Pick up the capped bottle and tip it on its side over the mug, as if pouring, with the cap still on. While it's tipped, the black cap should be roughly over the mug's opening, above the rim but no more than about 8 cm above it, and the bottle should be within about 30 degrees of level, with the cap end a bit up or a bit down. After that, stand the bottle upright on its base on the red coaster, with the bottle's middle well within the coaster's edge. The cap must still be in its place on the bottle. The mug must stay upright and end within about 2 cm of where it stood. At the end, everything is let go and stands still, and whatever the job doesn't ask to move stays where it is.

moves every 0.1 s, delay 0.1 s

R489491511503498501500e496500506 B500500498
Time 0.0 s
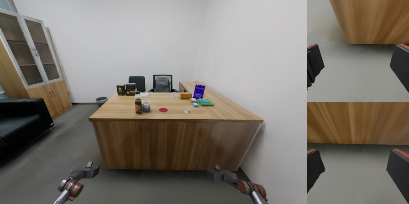C524 R611705377500569572600500500072e613656248 L380700382498566575600504500072e377655249 E500524

R458465539510494503500e487500525 L504500500
R421426570519490506500e476498546 L505500501
R393387586526486507500e467493563 L503501501
R433424552517491504500e479494541 L503501500
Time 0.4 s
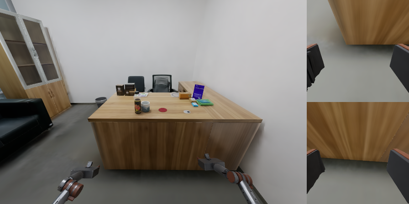C524 R583677401485548586599505514072e606654261 L380700382498566575600503500072e376655249 E500524

R432412543518491504500e478489541 L503500500
R400365551528486505500e468480559
R432402533520490504500e478485541
R444413518516492503500e481483535
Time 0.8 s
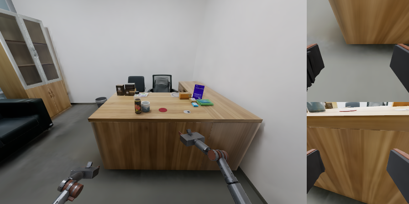C524 R551634418469518593595505530072e595649280 L379700381498566575600504500072e376655249 E500524

R435397513519491503500e478479539
R452418506515493502500e484483529
R480467502506497501500e494492512
R496495501
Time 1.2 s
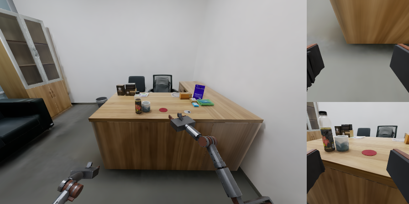C524 R534604421462499592592501538072e589643291 L379700381498567575600504500072e376655249 E500524

R499501500
R499501500
R498502501
R498502501
hold
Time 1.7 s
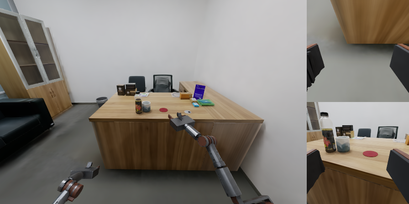C524 R534605421462500592592501538072e589643291 L379700381498567575600504500072e376655249 E500524

hold
B505500505
B510500511
B515500515
B518500516
B520500520
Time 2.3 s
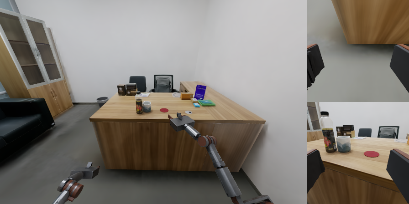C525 R537608426460500592592501540072e593646297 L383703384497567575600504501072e382658252 E500524

B520500520
B520501521
B520501521
B520501521
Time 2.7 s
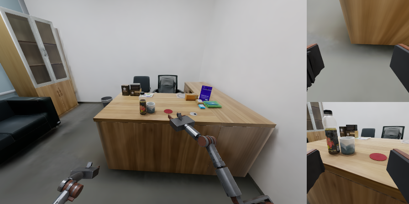C525 R537607426460500592592501540072e593645297 L382703384497567575600504501072e381657252 E500524

B520501521
B520501521
B520501520
B520502520
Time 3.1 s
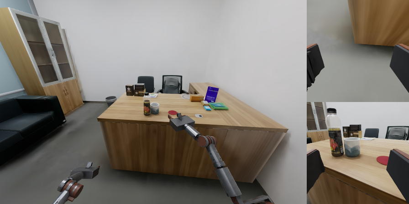C524 R535605428459500591591501541072e593643299 L382700384496567574600504502072e382655251 E500524

B520502520
B520502520
B520501521
B520501521
